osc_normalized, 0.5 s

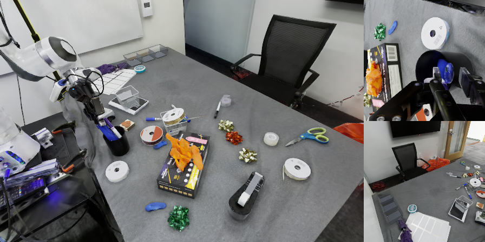R 297 -111 135, 0 -69 -72, -31 68 -66, 31. Camera 255 -751 616, 41 63 -66, 81 -59 -5

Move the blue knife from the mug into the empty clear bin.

[0.003, -0.024, -0.024, 0.000, 0.000, 0.000, 0.27]
